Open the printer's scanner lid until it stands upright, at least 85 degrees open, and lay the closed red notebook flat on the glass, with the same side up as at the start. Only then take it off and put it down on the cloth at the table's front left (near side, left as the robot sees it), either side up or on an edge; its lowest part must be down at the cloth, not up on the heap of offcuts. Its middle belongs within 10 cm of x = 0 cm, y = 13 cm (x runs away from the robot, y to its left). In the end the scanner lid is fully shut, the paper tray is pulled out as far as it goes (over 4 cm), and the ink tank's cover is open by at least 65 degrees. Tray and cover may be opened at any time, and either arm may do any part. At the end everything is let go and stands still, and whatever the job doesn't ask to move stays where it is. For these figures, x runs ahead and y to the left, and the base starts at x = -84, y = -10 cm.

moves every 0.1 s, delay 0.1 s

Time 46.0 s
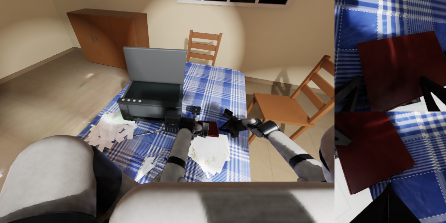C545 R574657371442574535551499586000e597587269 L543654371540575552590478463088e493602271

L500500500500500500500
L500500500
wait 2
R496500500 L503500500
R491500500 L509500499
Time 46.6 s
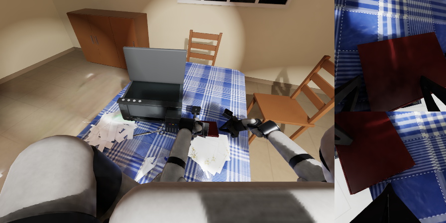C545 R574657371442574535551500586000e597587269 L543654371540575553590478463088e493602271

R487501500 L513502498
R483501500 L515502498
R486500500 L511501497
R486498500 L509499497
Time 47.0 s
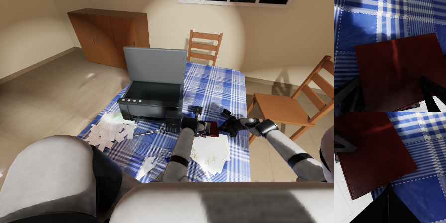C545 R573657371443575535552500585000e597587269 L544655372537576553591480464088e494601272

R486493499 L510495497
R487489499501498502500 L511491497
R487479500502498502500 L512481498
R486471501501498503500 L514472499501502497500
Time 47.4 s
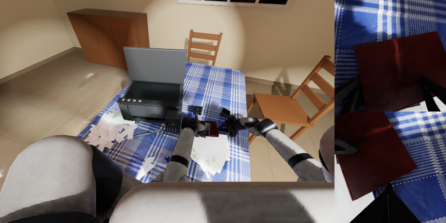C545 R572655370445576535553499585000e598587268 L544654371536577552592481465088e495601272

R486460504502498503500 L515459502502502496500
R485455503502498503500 L515453502502502496500
R484448503502498503500 L515446502501502495500
R483444502501498504500 L515441502501503495500
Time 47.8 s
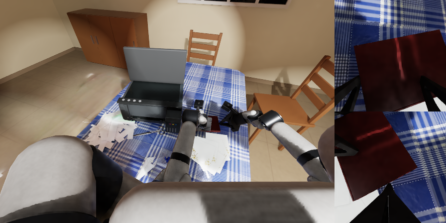C545 R571642371446576536554499584000e602583266 L543642371534577553592483466089e496600272

R482442502501497504500 L514438503501504495500
R482440503502497503500 L514436504502504495500
R481439503502497503500 L514435504502504495500
R481439502502497504500 L515435503502504495500
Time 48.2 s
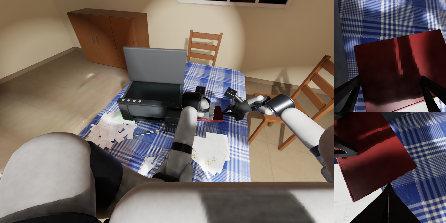C545 R570623372447576537556499583000e607577266 L541623372535578552592482466089e498597276

R483460501502496504500 L516456501502504495500
R484481499501495503500 L518476500502504496500
R485495495499496504500 L518491496501504496500
R484497494499496504500 L518492496501504496500
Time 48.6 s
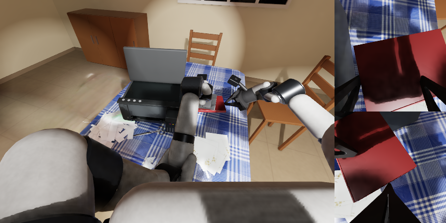C545 R569610374448576539556497582000e609573268 L541611374535577553592482466089e500594280

R484496495500496504500 L518492496501504496500
R484495496500496504500 L518491497501504495500
R484495496500496504500 L518491497501504495500
R484495496500496504500 L518491497501504495500
R484495496500496504500 L518491497501504495500
R484495496500496504500 L517491497501504495500
R484495496500496504500 L517491497501504495500
R484495496500496504500 L518491497501504495500
R471495504500496504500 L505491505501505495500
R458494511500496504500 L492490513501505495500
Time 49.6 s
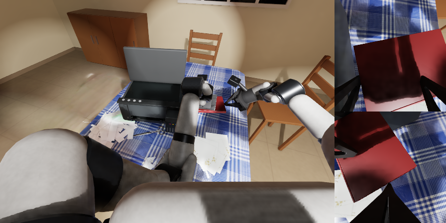C545 R569611374448576538557498582000e608574269 L540611374534577553592482466089e499594281

R455491514502497504500 L489488515501506496500
R458487517503498504500 L492485515502506496500
R456489519502498503500 L490486515502506495500
R457491517501497503500 L492488513501506496500
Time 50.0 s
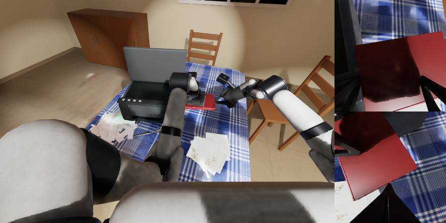C545 R557611379447576538557499582000e603575276 L529611381535578553592482465089e491593286

R457490517502497503500 L492488514501506496500
R457489518502498503500 L492488516501506495500
R456490516501498504500 L492490514501506496500
R456489516502498504500 L492490515502506496500
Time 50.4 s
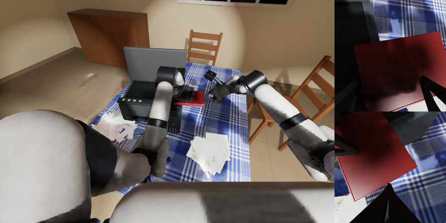C545 R546611386448576538558499581000e595575285 L518610388536578552592482464089e482591291

R455489518502498503500 L492489516501506496500
R455489516502497503500 L493490515501506496500
R455488517502497503500 L493489516502506496500e477484513
R453488518502498503500 L492489517501506495500
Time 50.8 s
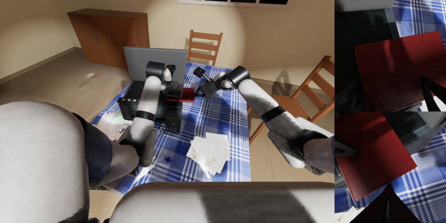C545 R535611393449576539559499580000e586575292 L507610394537578551591482463089e473586295

R452488515502497504500 L491489515501505496500
R452487515502497504500 L492488516502505496500
R454488517502498503500 L494491516501506496500
R454488515502497503500 L495490515501506496500
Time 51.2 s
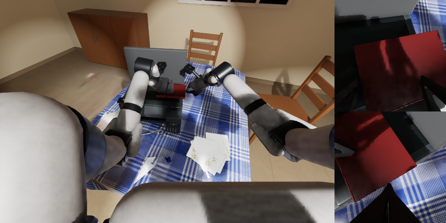C545 R524611400449576540561499579000e576573299 L496610401537578551590482461089e464581299

R457489512503496504500 L498491513501505496500
R462490511503496503500 L504494510501505495500
R465492509502497503500 L509494508501505495500
R468491507502497503500 L511495506501505495500
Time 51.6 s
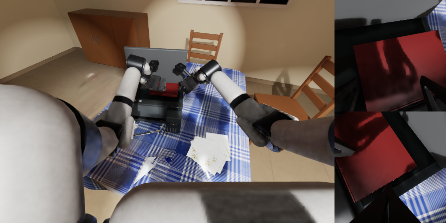C545 R515612404450577540562500579000e567570304 L487611406537578550590482461089e460575302

R473488504503496504500 L517492504501505495500
R476489503503496504500 L520493503502505495500
R478492503503496504500 L522496502502505495500e500495502
R477494503502497504500 L521499501501505495500e500496502
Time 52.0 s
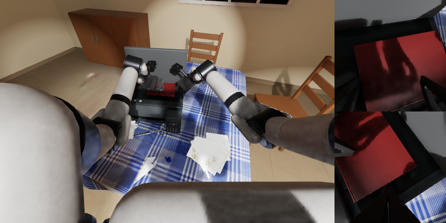C545 R512614406450577540561499579000e564569305 L484612408537578551590483461089e458573303

R477494502502497505500 L521498501501505495500
R477492503503497505500 L522498502501505495500
R478493503503496504500 L522499501501505495500
R478492502503496504500 L523496500501505495500
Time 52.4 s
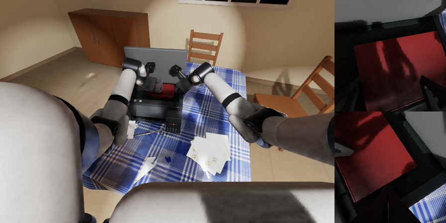C545 R511616407450577540562499579000e562569305 L482614409537578551590483461089e457573303

R480489501502497504500 L525494500501505495500
R480487501502497504500 L526493500501505495500
R481487501502497504500 L526494499500505495500
R481486501503497504500 L526493499501506495500
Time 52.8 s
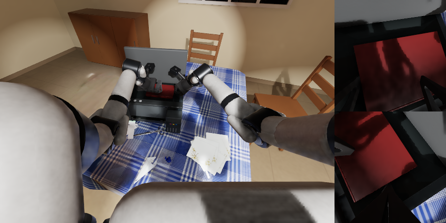C545 R510617407450577540561499579000e561569306 L482615409537578551590483461089e457572303

R481486501503497504500 L527492499501506495500
R481486501503497504500 L527493499501505495500
R481487501502496505500 L527493499501505495500
R481487501502496505500 L527492499501505495500
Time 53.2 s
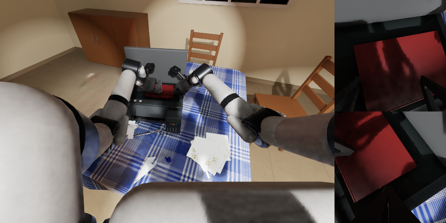C545 R510617407450577540562499579000e561569306 L482615409537578550590483461089e457572303

R481487500502497504500 L527491499501505495500
R481486500502497504500 L527492499501505495500
R481486500502497504500 L527492500501505495500
R481486500502496504500 L526491500501505495500
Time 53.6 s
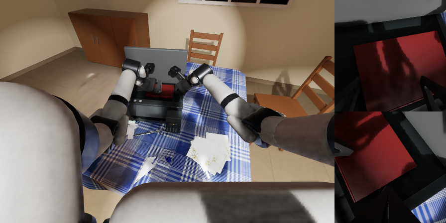C545 R510617407450577540562499579000e561569306 L482615409537578551590483461089e457572303

R481486500502496504500 L527492499501505495500
R481488501502497504500 L527495499501505495500
R481490501502497504500 L527496500501505495500
R481491501502497504500 L528496501501505495500
R482492502502497504500 L529498501501506495500
R482492503503497504500 L529498500501506495500
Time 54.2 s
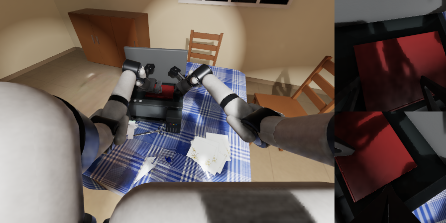C545 R510618407450577540562499579000e560569306 L482616409537578551590483461089e457572303

R482492503503497504500 L530497500500506495500
R482492502503497504500 L530497500500505495500
R482493502502497505500 L531496501501506494500
R482493502502497504500 L531498500501506494500
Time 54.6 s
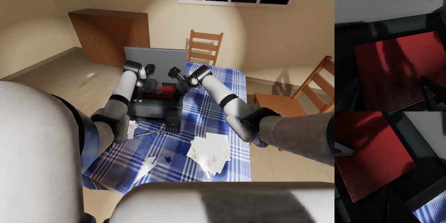C545 R510619408450577541562498579000e560569306 L482617410537578551590484460089e458572303

R482495501502497504500 L531498500501506494500
R500500500500500500500 L500500500500500500500
R500500500 L500500500
L502500500
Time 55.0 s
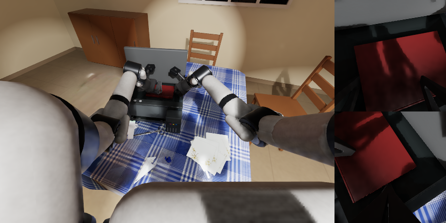C545 R510619409450576541562498579000e559569306 L482617411537577551590484460089e458571304

L503499500
R500498500501498501500 L501499504499495499500
R501498499501497502500 L500498507498490498500
R502499499501496502500 L502498508498489498500
R503499499501497502500 L503498507498490499500
R503500499500497502500 L502498507498490499500
